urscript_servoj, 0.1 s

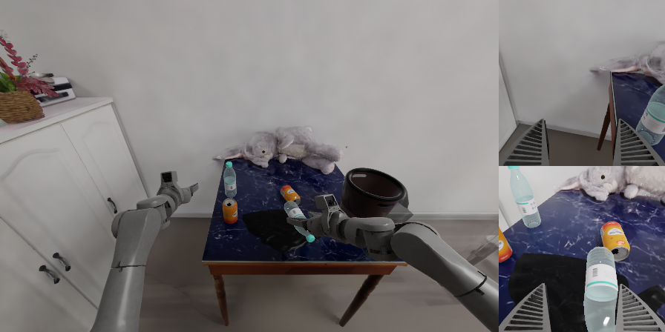R joints -58 -47 -9 -126 59 -48 -18, 562 -177 119, 73 29 -62, 34 -94 -4, 92. L joints 49 4 -8 -116 -13 54 7, 685 314 171, 88 9 -46, 14 -99 9, 92. Base. Camera 48 28 696, 84 0 -54, 0 -100 0
servoj([-1.0163, -0.8249, -0.1489, -2.1956, 1.0244, -0.8369, -0.3069]) # right
rq_move(60) # right
servoj([0.8571, 0.0624, -0.1401, -2.0218, -0.2276, 0.9498, 0.1216]) # left
rq_move(60) # left
set_base([0.000, 0.000, 0.0000])

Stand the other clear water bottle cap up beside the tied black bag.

servoj([-0.9997, -0.7957, -0.0925, -2.2293, 1.1334, -0.9976, -0.4555]) # right
rq_move(58) # right
rq_move(58) # left
set_base([0.000, 0.000, 0.0004])
